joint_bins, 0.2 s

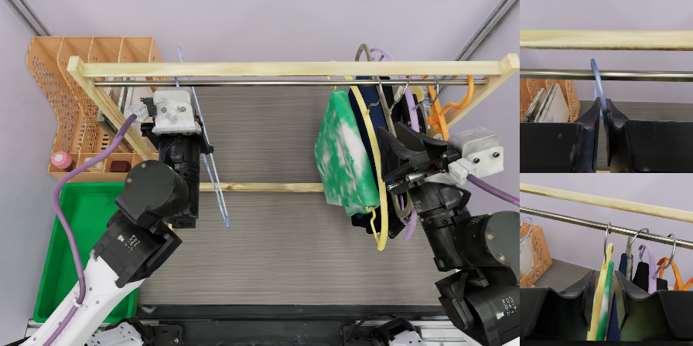R joints 22 64 92 -20 5 -5, 323 -192 534, 94 30 14, 29 -95 6, 23. L joints -42 85 102 -10 -43 7, 388 121 517, 100 3 9, 3 -100 -2, 4. Camera 85 3 970, 37 0 -93, 0 -100 0

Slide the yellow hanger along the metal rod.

128 128 128 128 128 128 65 132 125 125 128 131 127 0
